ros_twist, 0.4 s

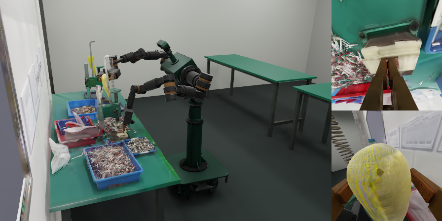R 751 248 391, 38 92 -7, 91 -38 -15, 61. L 653 310 67, 26 -4 -97, 16 99 0, 2. Base. Camera 951 2087 845, -30 -89 -34, -95 31 0

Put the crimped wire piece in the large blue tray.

right_twist: {linear: {x: 0.000, y: 0.000, z: 0.000}, angular: {x: 0.00, y: 0.00, z: 0.00}}
right_gripper: {position: 0.060}
left_twist: {linear: {x: -0.017, y: 0.000, z: 0.011}, angular: {x: 0.00, y: 0.00, z: 0.00}}
left_gripper: {position: 0.000}
cmd_vel: {linear: {x: 0.000, y: 0.000}, angular: {z: 0.000}}
